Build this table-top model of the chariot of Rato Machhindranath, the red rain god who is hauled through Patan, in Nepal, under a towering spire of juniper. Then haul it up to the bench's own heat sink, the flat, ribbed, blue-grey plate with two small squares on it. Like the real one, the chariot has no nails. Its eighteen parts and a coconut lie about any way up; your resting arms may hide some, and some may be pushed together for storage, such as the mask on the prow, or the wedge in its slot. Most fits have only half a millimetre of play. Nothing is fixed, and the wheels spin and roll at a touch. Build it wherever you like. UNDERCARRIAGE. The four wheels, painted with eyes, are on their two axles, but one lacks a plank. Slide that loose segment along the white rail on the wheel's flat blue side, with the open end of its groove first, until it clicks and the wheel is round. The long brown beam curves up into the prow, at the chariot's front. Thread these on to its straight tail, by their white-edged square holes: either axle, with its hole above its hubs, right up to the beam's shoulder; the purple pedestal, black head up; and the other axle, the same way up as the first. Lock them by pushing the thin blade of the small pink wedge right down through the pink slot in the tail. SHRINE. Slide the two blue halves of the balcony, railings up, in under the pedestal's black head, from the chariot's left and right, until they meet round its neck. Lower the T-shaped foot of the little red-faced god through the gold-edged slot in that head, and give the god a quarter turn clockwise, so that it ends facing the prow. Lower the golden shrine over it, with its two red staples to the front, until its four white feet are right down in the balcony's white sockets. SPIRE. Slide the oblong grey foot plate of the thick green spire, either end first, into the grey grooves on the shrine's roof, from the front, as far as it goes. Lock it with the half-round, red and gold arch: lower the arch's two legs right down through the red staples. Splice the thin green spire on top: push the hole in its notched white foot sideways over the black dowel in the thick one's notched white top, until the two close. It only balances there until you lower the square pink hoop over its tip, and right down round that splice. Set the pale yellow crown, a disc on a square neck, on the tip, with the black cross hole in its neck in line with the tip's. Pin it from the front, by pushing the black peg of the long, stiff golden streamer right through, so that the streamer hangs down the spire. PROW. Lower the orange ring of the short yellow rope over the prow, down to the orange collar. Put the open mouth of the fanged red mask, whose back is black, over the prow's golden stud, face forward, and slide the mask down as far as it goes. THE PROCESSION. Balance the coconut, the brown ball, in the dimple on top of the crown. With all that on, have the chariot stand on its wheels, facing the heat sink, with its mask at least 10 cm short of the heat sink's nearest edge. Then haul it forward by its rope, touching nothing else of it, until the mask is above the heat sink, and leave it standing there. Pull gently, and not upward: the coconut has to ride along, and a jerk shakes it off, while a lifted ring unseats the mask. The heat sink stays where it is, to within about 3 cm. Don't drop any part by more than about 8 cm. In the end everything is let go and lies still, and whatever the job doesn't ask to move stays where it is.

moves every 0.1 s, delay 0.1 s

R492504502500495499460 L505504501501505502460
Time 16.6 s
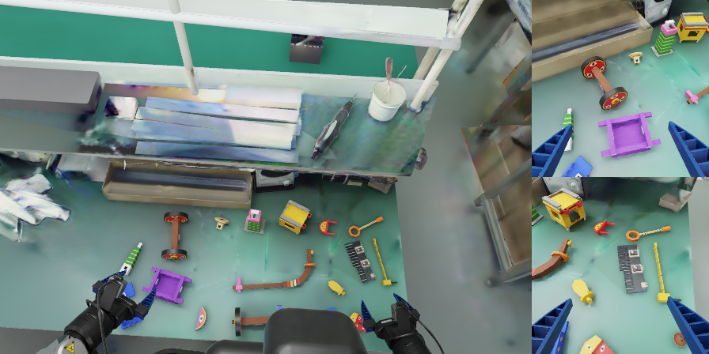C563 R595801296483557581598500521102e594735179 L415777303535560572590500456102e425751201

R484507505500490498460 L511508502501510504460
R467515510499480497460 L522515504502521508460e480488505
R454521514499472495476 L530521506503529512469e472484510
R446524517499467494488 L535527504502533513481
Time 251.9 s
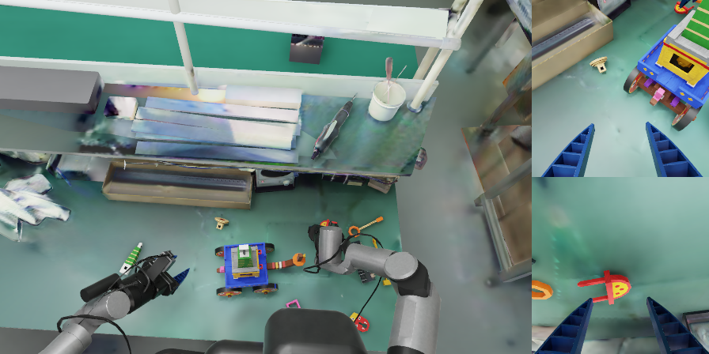C563 R562830363510587548402500522058e589722294 L440792320550566556574500433054e389707230

hold
hold
R502505503
R503510506500500499500
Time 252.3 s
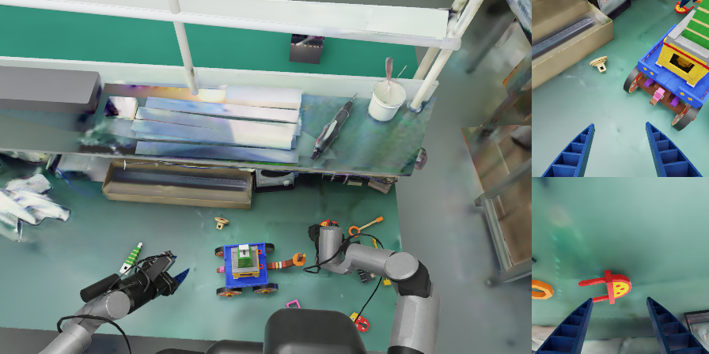C563 R562830363511587548402500522058e589723294 L440792320550566556575500433054e389707230

R503516508
R502520509e488522494
R503517508e490521493
R501514504
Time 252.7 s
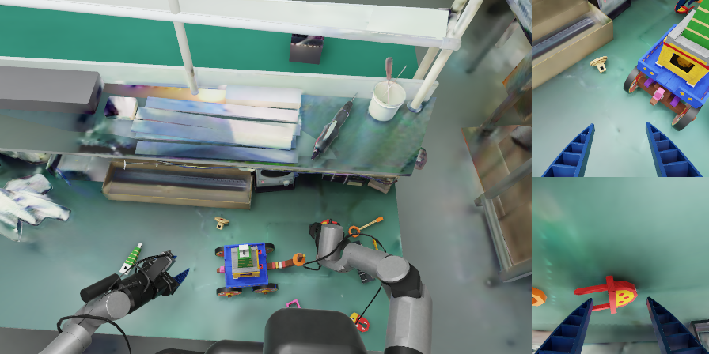C563 R564835367512587548402501521058e585728293 L440792320550566556575500433054e389707230

R499507502
R498502500
R497500500
R497500500
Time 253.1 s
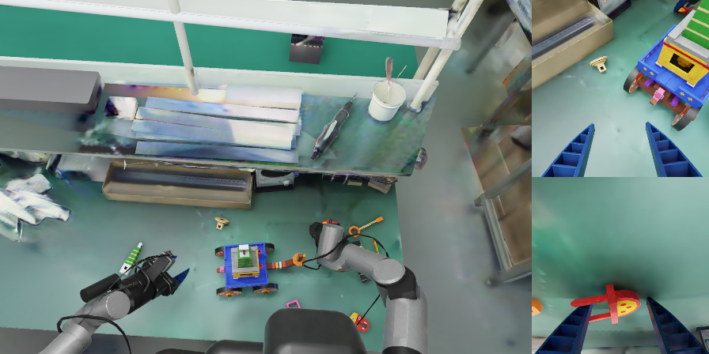C563 R564838368512587548402501522058e584731292 L440792320550566556575500433054e389707230

R498500500
R498500500
hold
R499500500500500500461
R499500500500500500461
R499500500500500500473
R500500500500500500487
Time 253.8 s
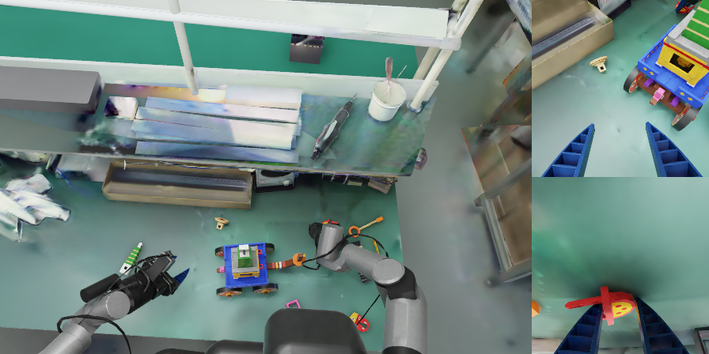C563 R564838368511587548402501522033e583731292 L440792320550566556575500433054e389707230

R500500500500500500487
R500500500500500500487
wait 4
R500494500 L497491498504499503472
R500487500 L494482496507498505472
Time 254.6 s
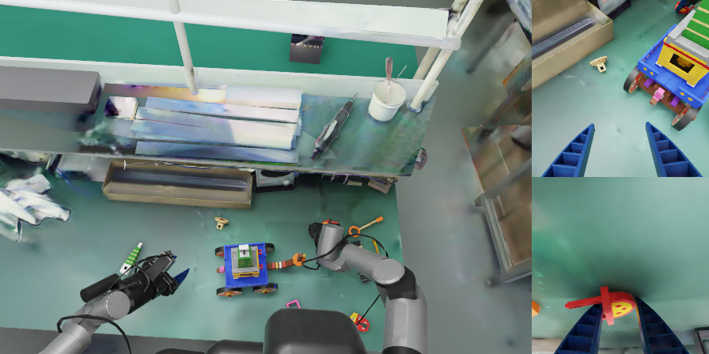C563 R564838368511587548402501522033e584730292 L440792320549566557575501434050e390706228

R504477495498497502490 L498465493516500508482e505481469
R507470490496493504490 L502452493523500510500e508471468
R512469477492487509490 L521449494526503507500
R511472464488481515490 L538454494526508504500
